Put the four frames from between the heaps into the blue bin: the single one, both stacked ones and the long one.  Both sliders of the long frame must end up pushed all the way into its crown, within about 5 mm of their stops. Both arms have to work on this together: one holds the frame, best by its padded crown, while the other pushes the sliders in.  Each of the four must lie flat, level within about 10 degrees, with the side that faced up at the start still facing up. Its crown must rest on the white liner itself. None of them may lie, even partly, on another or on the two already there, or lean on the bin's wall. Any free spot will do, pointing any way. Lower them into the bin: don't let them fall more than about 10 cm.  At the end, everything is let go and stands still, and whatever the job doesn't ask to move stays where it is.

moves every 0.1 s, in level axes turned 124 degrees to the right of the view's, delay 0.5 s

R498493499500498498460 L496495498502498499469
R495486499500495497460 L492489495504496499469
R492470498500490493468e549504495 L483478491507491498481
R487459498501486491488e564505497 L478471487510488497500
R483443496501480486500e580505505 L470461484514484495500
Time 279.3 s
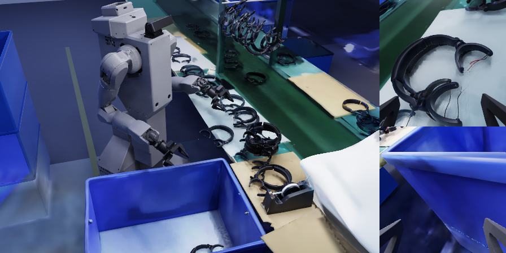C566 R576650323499537593595530489089e552638167 L453623323500540591594531486089e436639173

R480430495501475483500e589505517 L467457481515481494500
R474431496501471480500e601502530 L462455477515481494500
R469432499501467477500e613498546 L460457475514483494500
R464445501501463475500e625490558 L455462471512485496500
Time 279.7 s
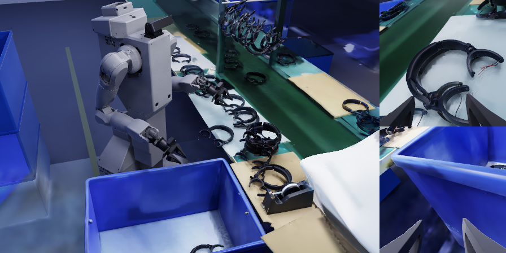C566 R573643323493537592597525497042e561639167 L447615321490531594595530500056e443639170

R461455502500459472500e636479571 L455465469511487496500
R457463504500456469500e645467585 L455468468509489497500
R454468505500452466500e651453600 L455469467509490497500e497495490
R452472506500449463500e654439616 L456469468509490497500e490496491
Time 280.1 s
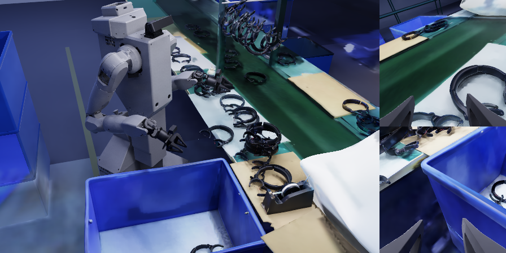C566 R569627322479539590598511518042e583640171 L431598313467513593593520530056e458640166

R451475506500446460500e654423631 L456470469508490499500
R451478507500443456500e650408645 L463472473507492499500
R452480508500440453500e641395658 L469476477507493498500e492501503
R455484509500438450500e629385667 L480482485505496499500e486499498
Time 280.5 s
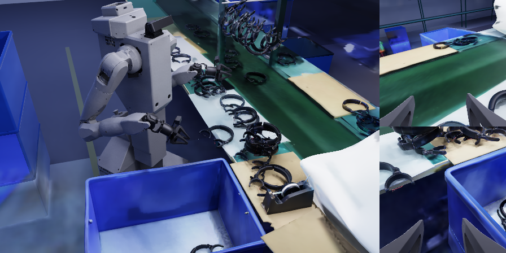C566 R561619324464542583591497540042e604639182 L411585301451502587587509548056e465639165

R459486510501437447500e613378673 L487487490503497500500
R462488510501434444500e597373678 L495492495
R464490511501431440500e580369684 L499496498e487496492
R465491513502428436500e563367689 L501497500e484494488
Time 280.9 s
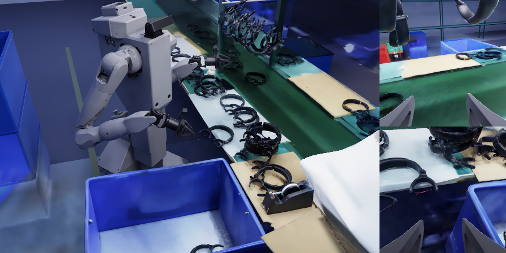C566 R549613325449546573576484563042e621634198 L394575289440496580580502560056e463639164

R466491515502424432500e546365695 L503496501
R465492517503420428500e527364701 L502498500
R463493520504416424500e508363707 L501499499
R457496524505411420500e485362714 Le489494489
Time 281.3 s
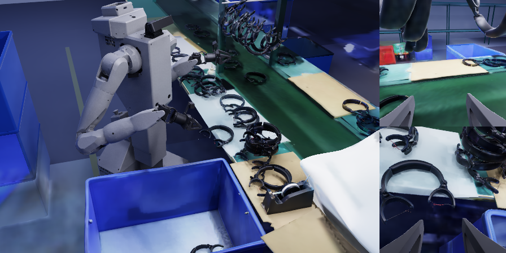C566 R537610326439550561556474578042e633627216 L390572287437494577578499563056e460639164

R451499528506406416500e464359721 Le487493488
R441502533508401411500e439355728
R431506538509396407500e415350733
R421509543511391403500e390343737
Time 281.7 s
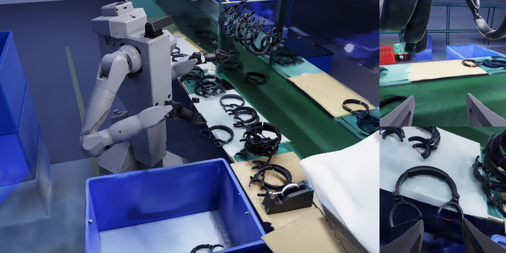C566 R529608326433554551540468586042e637622230 L390571287438494578578500562056e457638163

R412512548513386399500e365336738
R408515551514383397500e348331734 Le491495493
R404517555516381395500e331327730 Le490495492
R407518556517382396500e325325721
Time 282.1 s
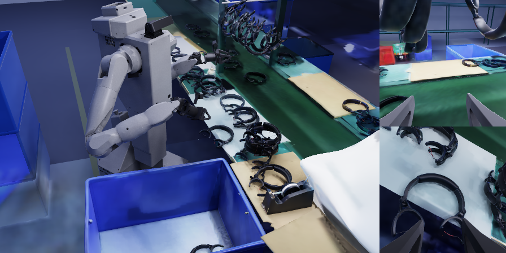C566 R520606327430559539519463591042e639614245 L390571287438494578578500562056e454637160

R410518557518384396500e320323712
R419519557518389399500e323331699
R427519557519393401500e326338686
R436519557519398403500e330347673
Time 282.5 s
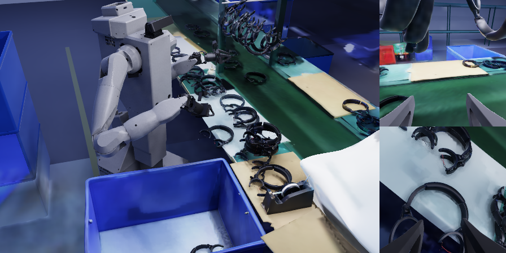C566 R512606327429564529501460592042e638607258 L390571287438493578578500562056e453636160

R444519557520403406500e334355660
R452518557520409409500e339364647
R460517556520414413500e345373634
R467515556520420417500e352383620
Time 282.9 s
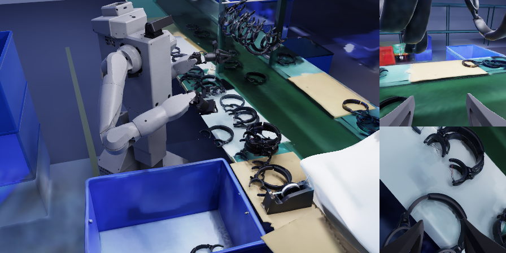C566 R503605327430569518483459590042e634600271 L390571287438493578578500562056e451636159

R475514554520427422500e361393606
R481511553520434428500e371404592
R487507550519442435500e383416578
R492503547518452443500e398428563
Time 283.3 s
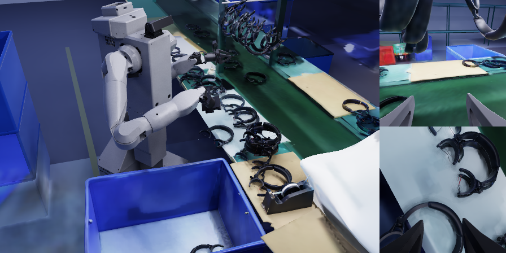C566 R495607328436577506459460582042e627590285 L390571287438493578578500562056e451636159

R496498541516462453500e416441548
R498494534513473464500e436454534
R499491525510483476500e457468521
R496490514505493490500e478482510
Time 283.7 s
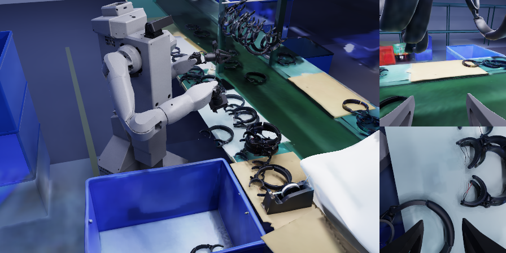C566 R490611331458591494427470562042e614578299 L390571287438493578578500562056e451636159

R497495503
R502502500
R502503500
R501502500
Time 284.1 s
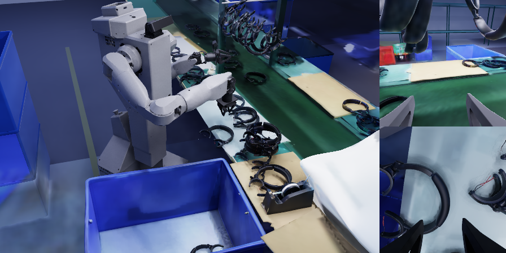C566 R489612340498600500405498533042e597567309 L390571287438493578578500562056e451636159

hold
hold
hold
hold
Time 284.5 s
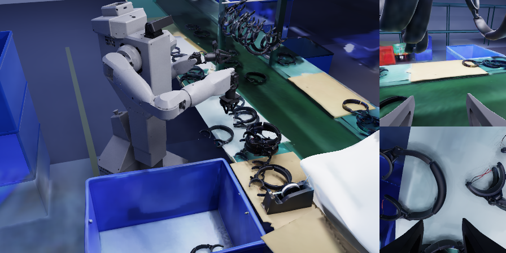C566 R488610341499600500405498532042e593563311 L390571287438493578578500562056e451636159

hold
R500508500
R500516501
R501533502e501498500
R501546503500499500500e500503499
R503546504
R499539506
R498534501
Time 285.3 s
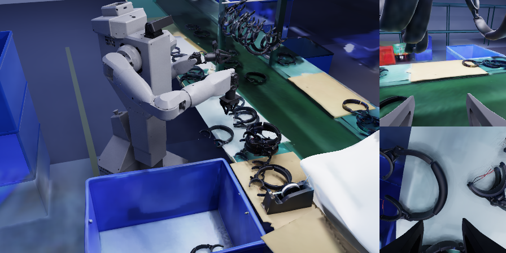C566 R489612341499600500405499532042e593564311 L390571287438493578578500562056e451636159

R499530498
R498521499
R497516500e497518495
R498508501501499500460e498514496
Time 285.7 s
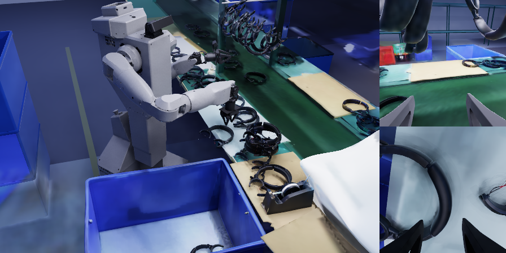C566 R490630343499600501405499531042e593568310 L390571287438493578578500562056e451636159

R498504499500500500460
R499503497499500500473
R499501499500500500481
R499500499500500500481
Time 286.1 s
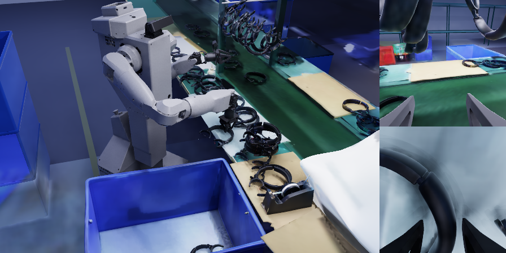C566 R490640343500600501405500531042e592573309 L390571287438493578578500562056e451636159

R499500500500500500481
R499493500
R499486500
R500472499
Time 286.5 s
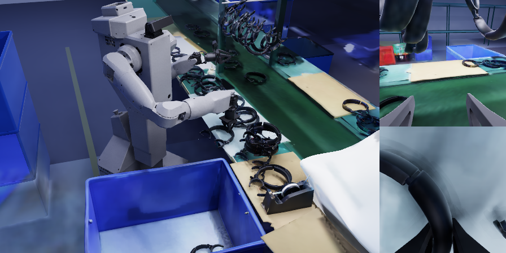C566 R489641343500600501405499531021e592575308 L390571287438493578578500562056e451636159

R499460502
R498461504
R500471505
R502487502
R502497500e502493501
Re502494501
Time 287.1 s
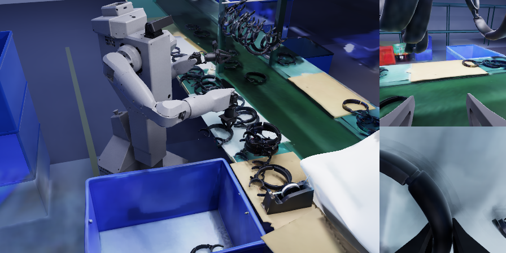C566 R489634341501600499405501530020e592573309 L390571287438493578578500562056e451636159

R501498501
R499494503
R499494503
R500497501
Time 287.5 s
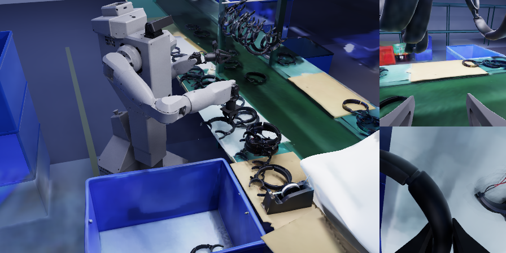C566 R489627343500600500405500530020e593569310 L390571287438493578578500562056e451636159

hold
hold
hold
R508499502499503501490
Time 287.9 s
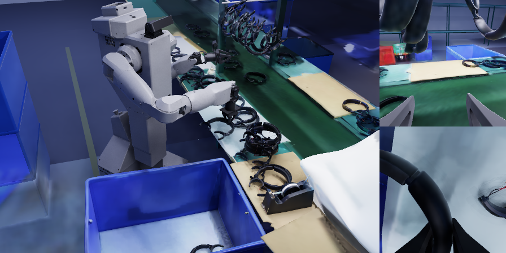C566 R489627343500600500405500530020e593568310 L390571287438493578578500562056e451636159

R515498504499505501490
R531496508498510502490
R542495511497514502490
R557494514496519503490e549493484
R565494517495521503490e554491480
R572493519495523504490
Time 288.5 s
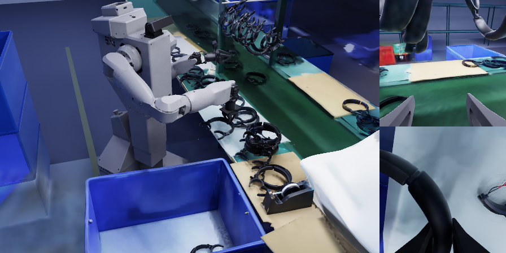C566 R491626343499600500406499533020e597567309 L390571287438493578578500562056e451636159

R573490520496524504490
R572491518496524504490
R573494517495524504490
R573498518495524503490
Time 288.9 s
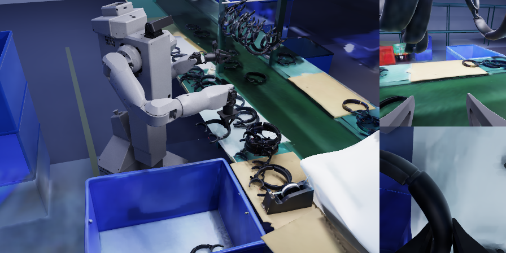C566 R509624347494600495416498554020e611566304 L390571287438493578578500562056e451636159

R570500519496523503490e537494472
R568502521497522502490e531494474
R568503522498522501490
R567505525499522500490
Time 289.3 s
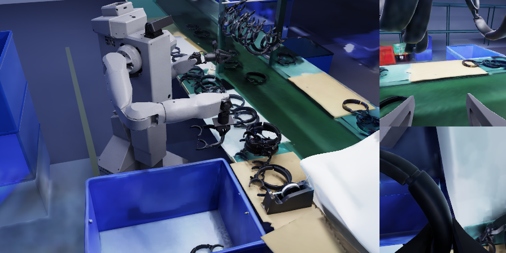C566 R536619355486599493437497577020e630564294 L390571287438493578578500562056e451636159

R565507525500522500490
R564511524500521500490
R564511523499521500490
R564511524499522500490
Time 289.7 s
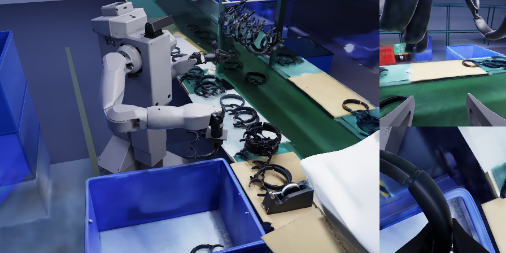C566 R563620363481598493464499593020e643563284 L390571287438493578578500562056e451636159

R564510525500522500490
R558523521500522500490
R552537517499522500490
R531557506498518500490e494530496
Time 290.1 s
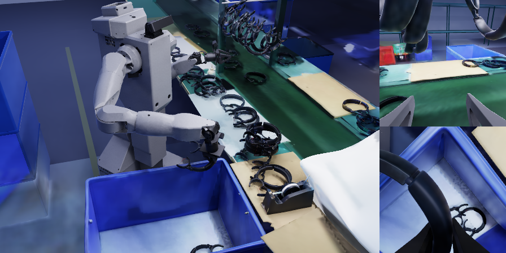C566 R588622373480598500493499600020e649563278 L390571287438493578578500562056e451636159

R513571498498514500490e490537496
R495580492498511501490e487541497
R490585490497511501490
R491585487496510500490
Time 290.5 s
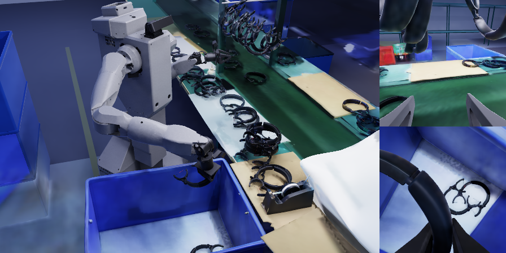C566 R612628384480598508525497597020e650566275 L390571287438493578578500562056e451636159

R493579489496510499490
R493573492496510497490
R492569496496510496490
R490569495494510495490
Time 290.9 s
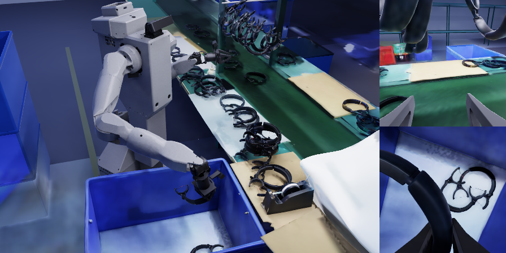C566 R615653384482598512542497591020e646577274 L390571287438493578578500562056e451636159

R489571494493511494490e451539514
R489563495494510494490e449535514
R489559494495508495490
R490545493495505496490
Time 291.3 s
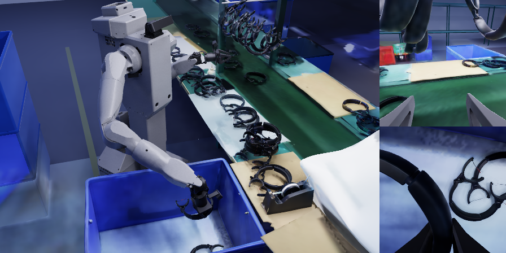C566 R616683381489599509555498584020e637591276 L390571287438493578578500562056e451636159

R492529497497503497490
R494512501499502499524
R497502503500501500524
R500499501500500500521
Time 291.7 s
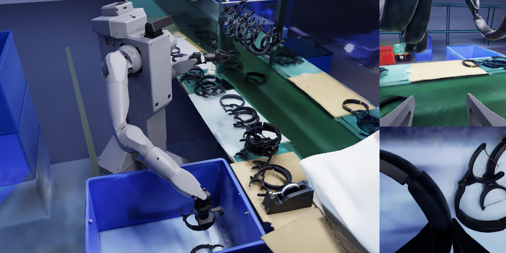C566 R615706380498600503567499574020e621602281 L390571287438493578578500562056e451636159

hold
hold
hold
hold
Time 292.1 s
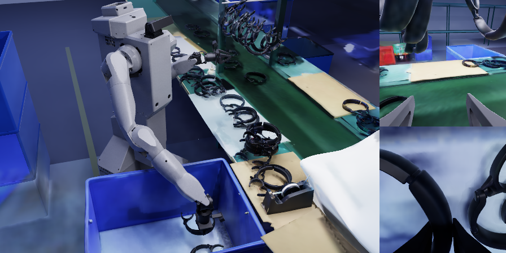C566 R612714379500600500569500573040e611606284 L390571287438493578578500562056e451636159

hold
hold
hold
hold
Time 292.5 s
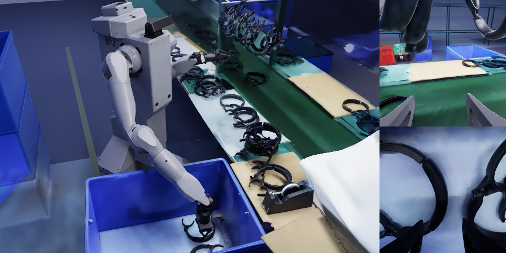C566 R612714379501600500569499573043e612606284 L390571287438493578578500562056e451636159

R499492501500499500500
R499485501500497500500
R499469502500494501500
R500456505501492500500
R500440508501489500500
R500431509501487500500
R499425508501484500500
R499426506502482500500
R498427504502479500500
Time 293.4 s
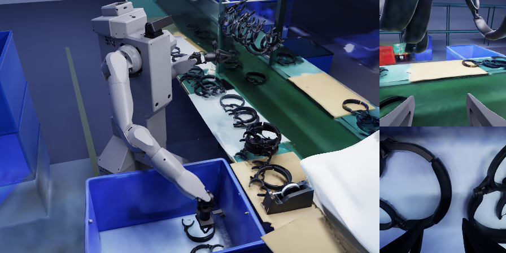C566 R610707379500600499564500577043e618603283 L390571287438493578578500562056e451636159

R498427501501478500500
R497427500501478500500e522469494
R497426501502477500500e519472494
R488432497502477501500
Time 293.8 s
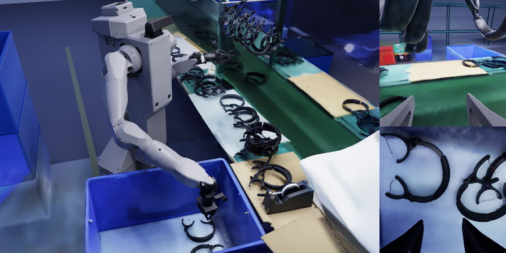C566 R608678380500600499544501590043e633588281 L390571287438493578578500562056e451636159

R480438491500477500500
R463449487501479500500
R448461484501482500500
R438476479500485501500
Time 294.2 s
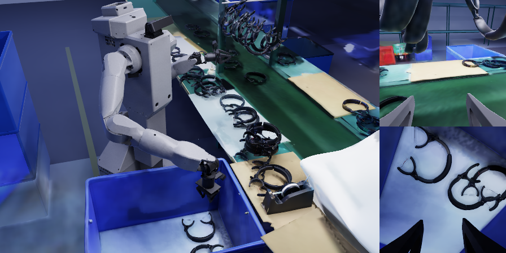C566 R606650380500600500512500599043e642575280 L390571287438493578578500562056e451636159

R435488477500487500500
R434492476500488500500
R433491476500488500500
R432489477500488500500
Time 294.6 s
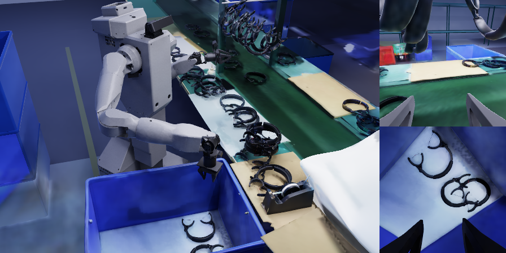C566 R594628375500600501484499599043e645567280 L390571287438493578578500562056e451636159

R432488478500488500500
R432488478500488501500
R432489477500488500500e471488526
R433489477500488500500e468485527
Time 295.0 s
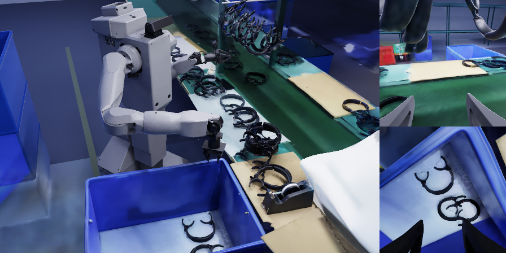C566 R569625365500600500467500594043e641566285 L390571287438493578578500562056e451636159

R431485479501488500500
R429483486502489502500
R429488487501489501500
R428490492500490501500e446488528
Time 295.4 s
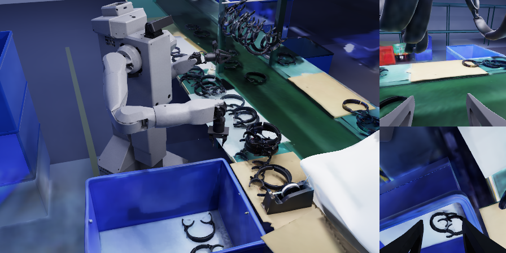C566 R547622358500600500455500589043e633566292 L390571287438493578578500562056e451636159

R427492497501491501500e442486526
R426489504502491501500
R423488506502491502500
R421491505501491502500e429493517
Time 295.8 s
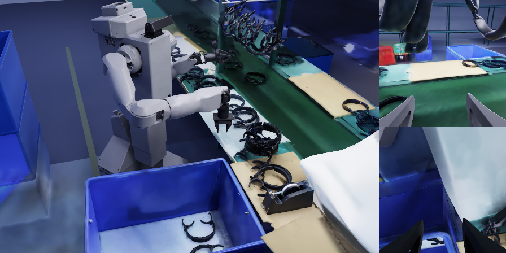C566 R518617349499600501440499580043e616562303 L390571287438493578578500562056e451636159

R419492504501490501500e425492513
R415491505502490501500e421491509
R411490505502490502500e416492505
R408491505502489502500e411493500
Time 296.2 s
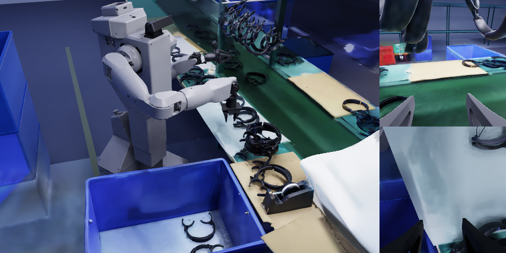C566 R496615350499600501433498574043e598559311 L390571287438493578578500562056e451636159

R405491505501489502500e405494494
R409491504501490501500e407494489
R412491503501490501500e409495484
R425492501501492501500e422495484
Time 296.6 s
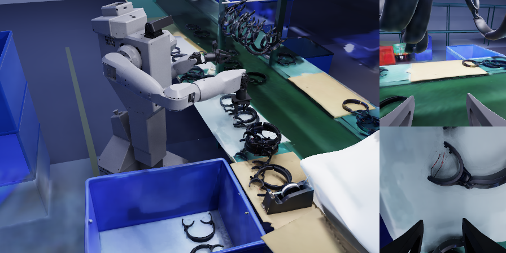C566 R469612353497600503426496567043e574557315 L390571287438493578578500562056e451636159

R438493499501493501500e436496484
R458495497501495501500e458497488
R478497496e479498494
R494498498
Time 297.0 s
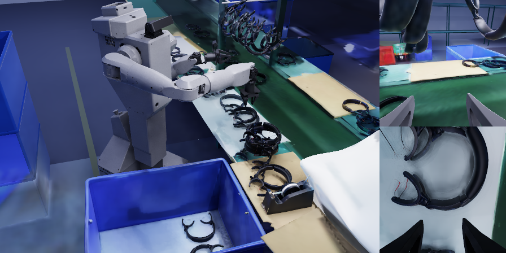C566 R448611355495600503420494560043e552556314 L390571287438493578578500562056e451636159

R502499503
R502499503
hold
hold
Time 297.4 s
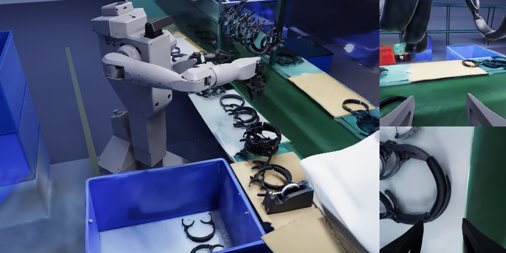C566 R431609354494600504416493554043e536555310 L390571287438493578578500562056e451636159

hold
hold
hold
R501507501
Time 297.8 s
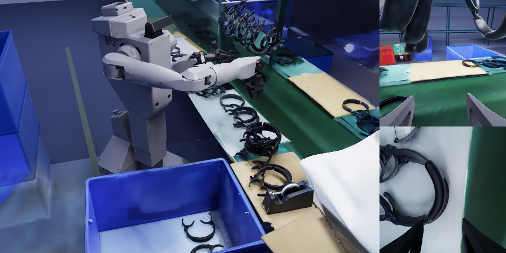C566 R432609355494600504417493555043e535555310 L390571287438493578578500562056e451636159

R501513501
R502527502499501500500
R503539503
R503543503499502500500
R501540500
R498530498e496525493
R497524498e495523493
R497521496
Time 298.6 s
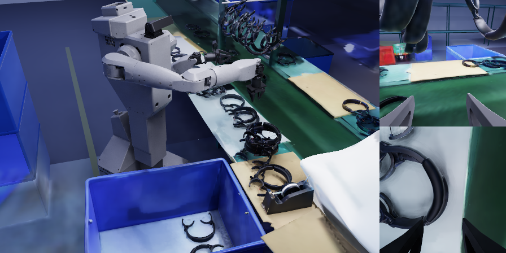C566 R433614357494600505417492555043e535557310 L390571287438493578578500562056e451636159

R499521496
R499511499500500500460
R498504499500500500460
R498501499500500500472
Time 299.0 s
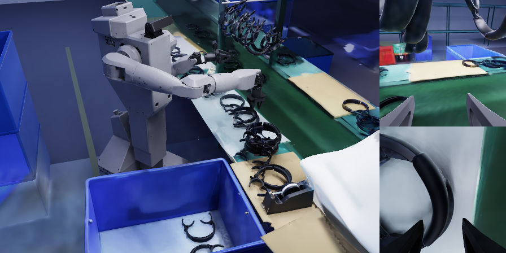C566 R433628358493600505418492557043e534566308 L390571287438493578578500562056e451636159

R498501499501500500482
R499501499501500500482
R499501499500500500482
R500494500
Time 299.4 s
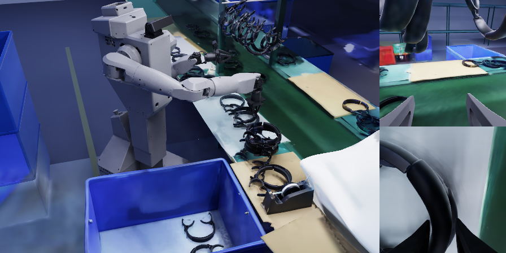C566 R434634358494600504418493557024e533570306 L390571287438493578578500562056e451636159

R499486499
R499472500
R499461500e504486505
R500463502e504486505
R502474502
R504490501
